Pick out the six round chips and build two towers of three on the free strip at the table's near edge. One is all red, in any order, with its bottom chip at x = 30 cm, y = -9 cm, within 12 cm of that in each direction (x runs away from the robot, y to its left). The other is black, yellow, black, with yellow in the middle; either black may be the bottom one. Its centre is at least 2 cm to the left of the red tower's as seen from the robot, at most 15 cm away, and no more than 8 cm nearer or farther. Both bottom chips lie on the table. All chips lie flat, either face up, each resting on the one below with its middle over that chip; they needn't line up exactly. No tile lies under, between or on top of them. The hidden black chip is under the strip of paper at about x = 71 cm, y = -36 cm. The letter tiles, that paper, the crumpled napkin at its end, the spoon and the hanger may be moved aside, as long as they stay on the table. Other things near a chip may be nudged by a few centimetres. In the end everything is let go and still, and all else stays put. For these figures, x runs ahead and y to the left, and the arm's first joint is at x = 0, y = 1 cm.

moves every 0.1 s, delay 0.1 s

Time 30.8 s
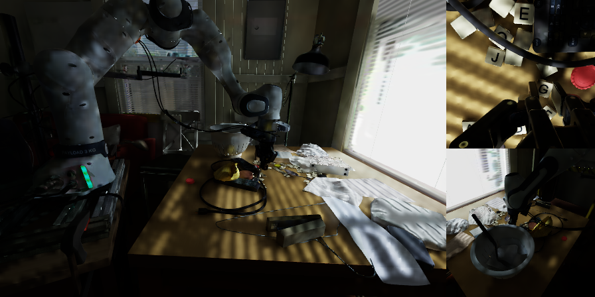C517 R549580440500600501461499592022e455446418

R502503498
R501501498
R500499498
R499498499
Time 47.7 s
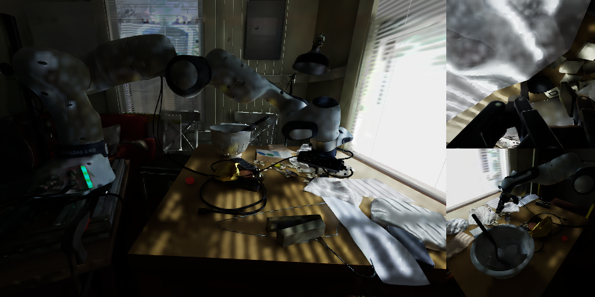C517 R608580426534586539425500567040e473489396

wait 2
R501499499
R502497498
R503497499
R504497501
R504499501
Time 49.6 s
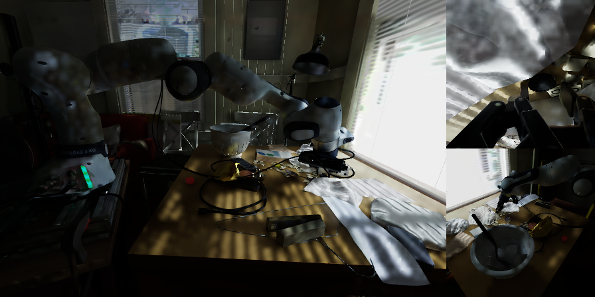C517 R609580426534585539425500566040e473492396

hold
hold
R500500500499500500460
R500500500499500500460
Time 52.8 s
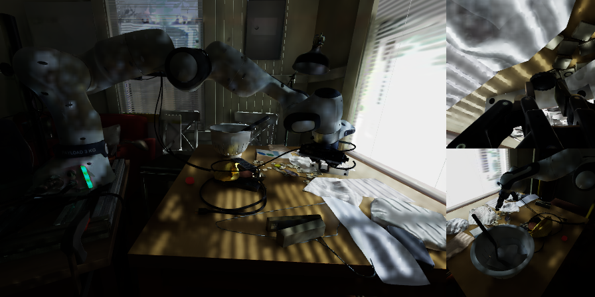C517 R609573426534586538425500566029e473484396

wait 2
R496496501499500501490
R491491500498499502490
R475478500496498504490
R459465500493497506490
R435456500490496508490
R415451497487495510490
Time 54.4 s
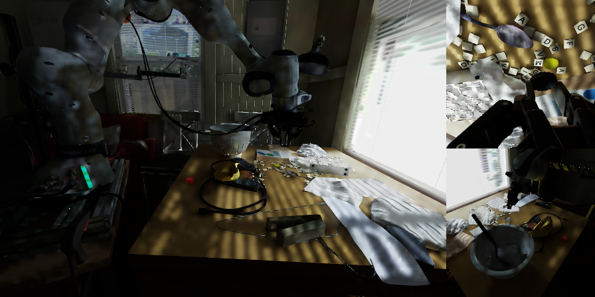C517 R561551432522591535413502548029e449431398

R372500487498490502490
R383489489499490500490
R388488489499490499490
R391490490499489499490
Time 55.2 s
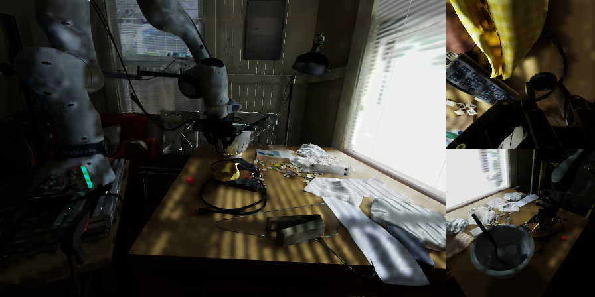C517 R496559433509592538404498527029e420412395

R432541492503495498490
R450547493503496498490
R471539495502497498490
R484532496
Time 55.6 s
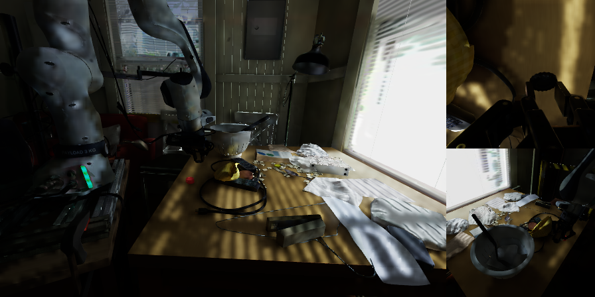C517 R475569433509590543402499522029e419412397

R495522498
R501514499
R504510499
R504508498
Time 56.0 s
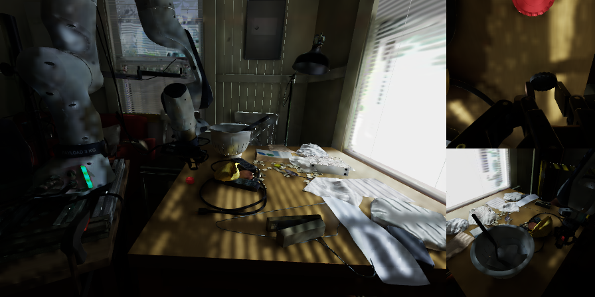C517 R471576433508590544402499520029e426415399

R504505498
R504503497
R505502497
R505501497
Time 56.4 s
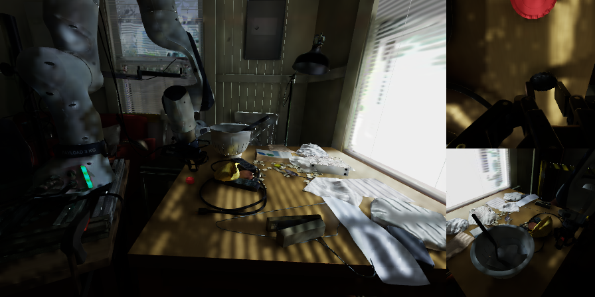C517 R471578433508590544402499519029e428416399

R505501497
R505500497
R504500497
R502500498
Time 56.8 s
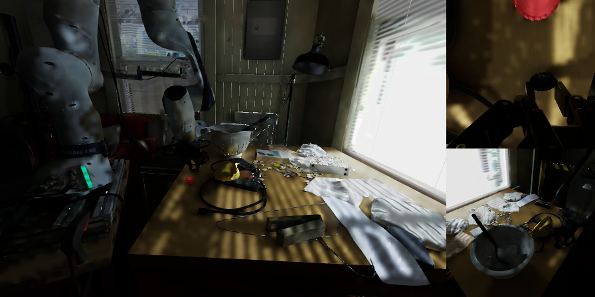C517 R472578432509590543402500520029e428416399

hold
hold
hold
hold
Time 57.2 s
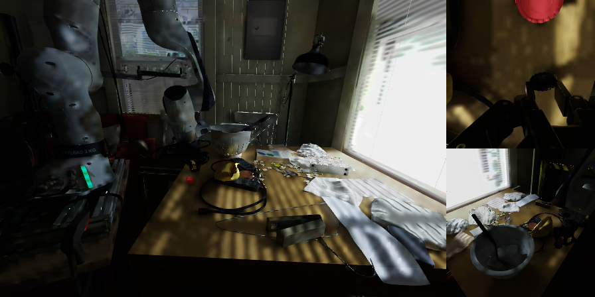C517 R472578432509590543402500521029e428416399

hold
hold
hold
R500501500500500500521
R500502500500500500521
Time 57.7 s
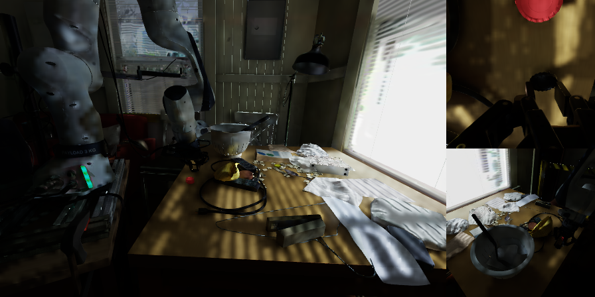C517 R472578432509590543402500520029e428416399

R500501500500500500521
R500500500500500500513
R503493501498501501500
R505486501497503501500
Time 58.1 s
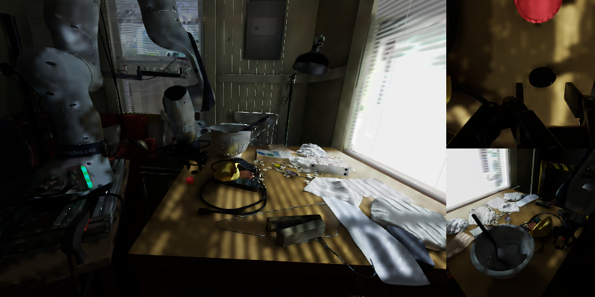C517 R472578432509590543402500521050e428416400

R512468503492508503500
R517450506487512504500
R533436511484520505492e436475487
R544427515481528506492e437476481
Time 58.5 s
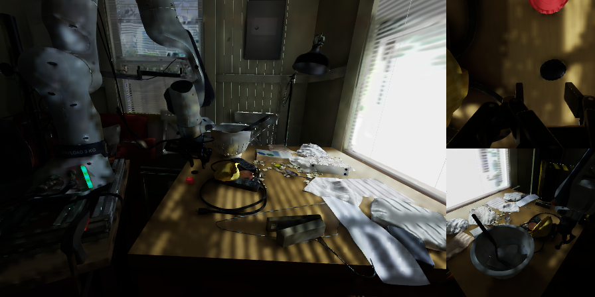C517 R477574432508593536404498527049e425415400

R558431517483540508494e456483482
R570437518484550510500e476490485
R563448513486548509500e485493487
R580458516487557510500e510503494
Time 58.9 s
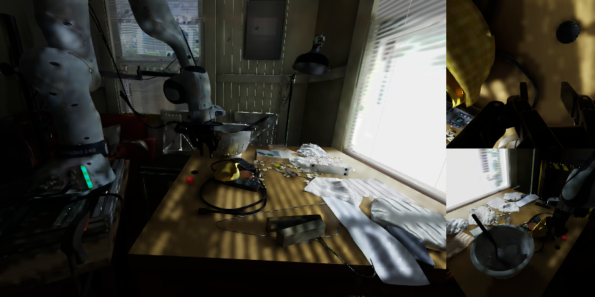C517 R486563436509596528408497540042e418412398

R596466519488564512500
R612474520489571513500e549522511
R626483521489576514500e565533521
R635495522489580515500e579545531
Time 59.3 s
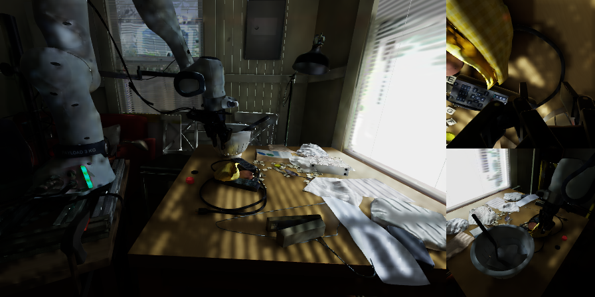C517 R500555441511597522426493567042e419412398

R641505521489583516500e589557540
R639517519488583516500e593568546
R634526518488583516500e593579551
R628542518488569514500e592593551
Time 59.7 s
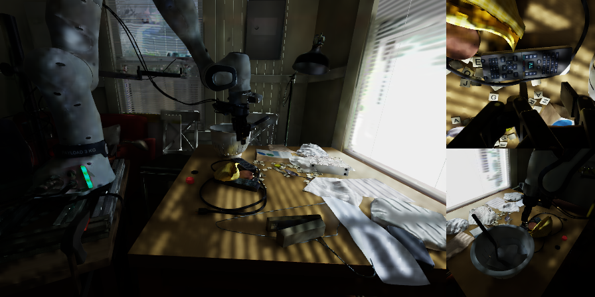C517 R526551446509599514472489595042e432420402

R620554518489555511500e589607548
R601566516490539509500e579611540
R586571514491527506500e568613532
R568556512493517503500
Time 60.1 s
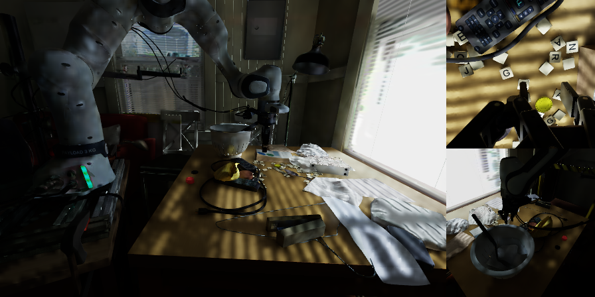C517 R552565450501600505522495597042e452440412

R552534510495511500500
R530515504496507501500
R514505497496505502500
R506501493496504503500
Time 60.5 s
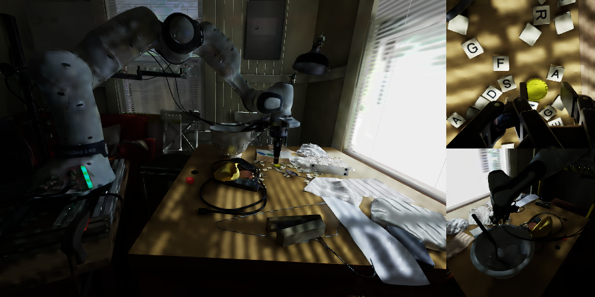C517 R567577454502600503531496595042e462460417

R501500490496503503500
R499501489496503503500
R497502489496503503500
R498503490497502502500
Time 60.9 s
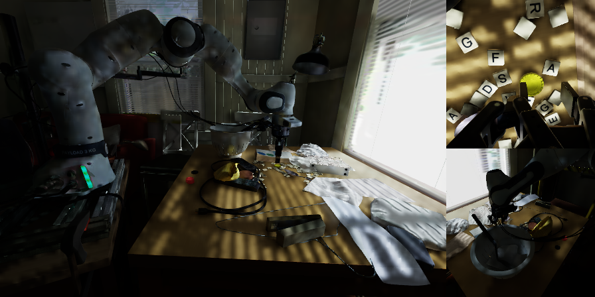C517 R568576454501600502532497595042e463462417

R499502493498502502500
R499501495
R500500498
hold
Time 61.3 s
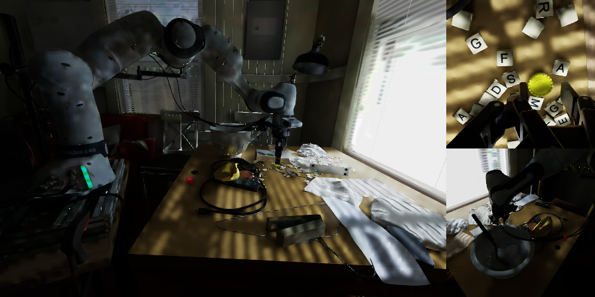C517 R567577452499600500534501594042e464463417

hold
R499500502
R499500502
R499500502
hold
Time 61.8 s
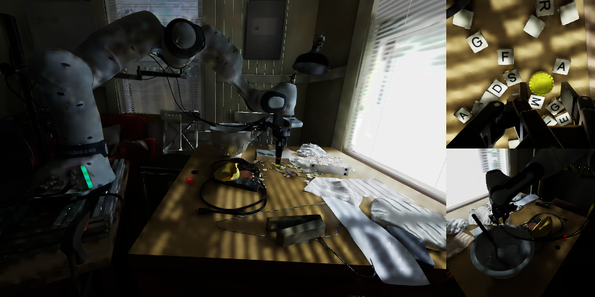C517 R568577452499600500534501594042e464463417

hold
hold
hold
hold
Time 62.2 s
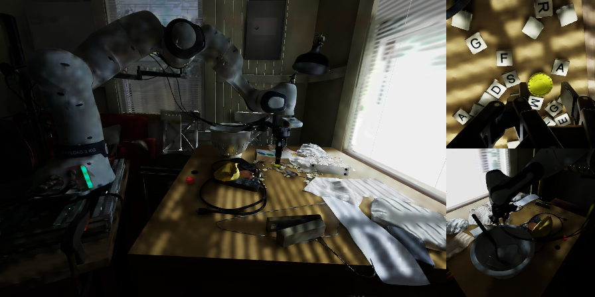C517 R568577452499600500534500594042e464463417

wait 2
R501501501
R503503502500499499500
R503506502
R503508501
R502510501
R502510501
R502510501
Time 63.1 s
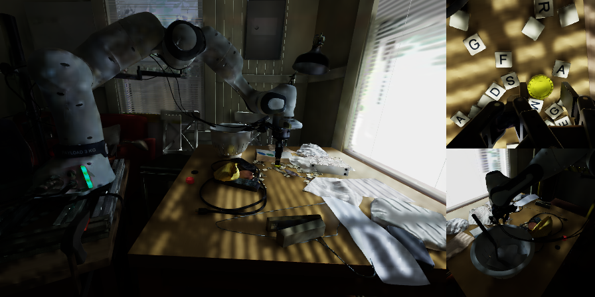C517 R567578452499600500534501594042e464464417

R503510501
R504508501
R504505501
R505503501
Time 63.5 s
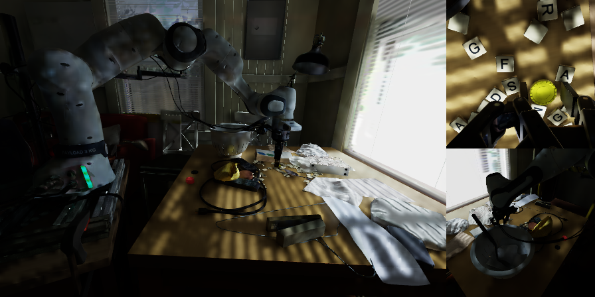C517 R567581452498600499534501594042e464465417

R505502501
R505502502
R505502502
R504502501
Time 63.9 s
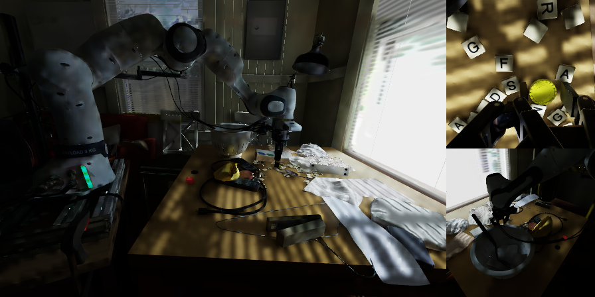C517 R567581452499600500534501594042e464465417

R502502501
R501502500
R500502500
hold
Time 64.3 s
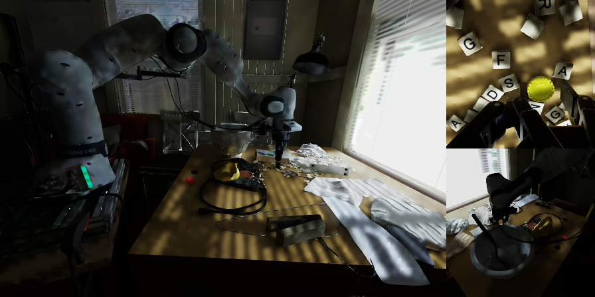C517 R568581452500600500534500594042e464466417

hold
hold
hold
hold
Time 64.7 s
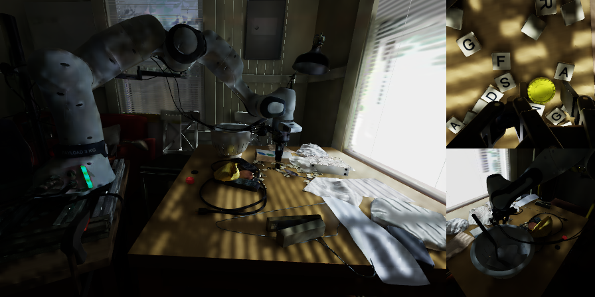C517 R568582452500600500534500594042e465466417

hold
R500498500500500501460
R500498500500500501460
R499498500500500501462
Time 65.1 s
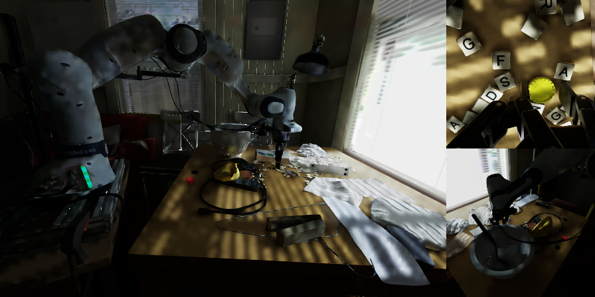C517 R568581452500600500534500594034e465466417

R498499499500500501471
R496493499500500501471
R494486498500499501471
R486468496500497501490
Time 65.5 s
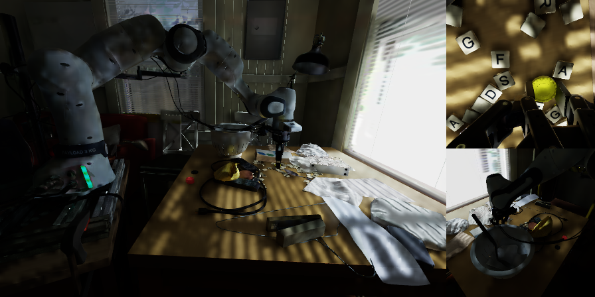C517 R568581452500600500533500594029e464465417

R478450494500495501490
R457437488499493502490
R438430484499491502490
R416439478498484502490
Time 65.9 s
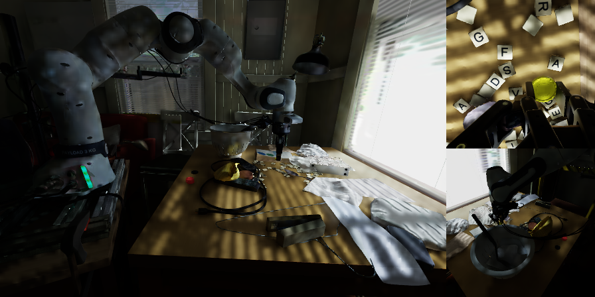C517 R567570452501600501529498596029e461456416

R402450474498478502490
R393467471499475501490
R389480468499475500490
R388489466500475499490
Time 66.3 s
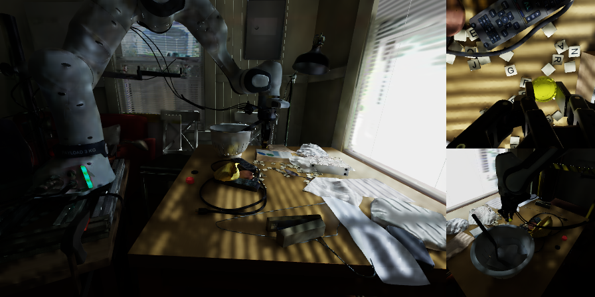C517 R545557448499600500508500600029e448434411

R389492466500476499490
R391494467500475498490
R394495467500474498490
R397500468501474497490
